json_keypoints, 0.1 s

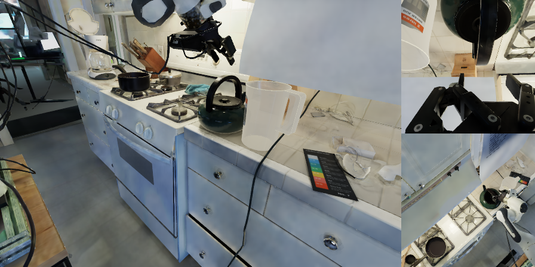R 723 -323 258, 68 -9 -73, 12 99 -1, 70. Camera 143 -756 354, 65 60 -47, 69 -73 2
{"arm": {"points": [641.9, -312.4, 345.3, 718.1, -367.7, 258.2, 728.5, -278.0, 257.2]}}

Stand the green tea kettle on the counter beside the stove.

{"arm": {"points": [608.3, -310.4, 353.7, 680.9, -362.5, 261.8, 689.8, -272.6, 262.2]}}
